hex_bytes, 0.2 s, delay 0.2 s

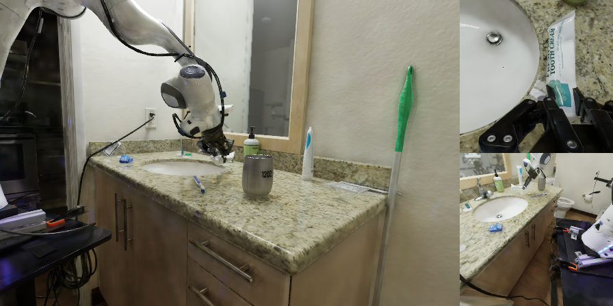R -30 138 874, 23 79 57, 94 -4 -33, 28. Camera 203, 0 13 99, 100 -3 0

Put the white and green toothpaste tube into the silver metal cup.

81E9275C580162E681FFF
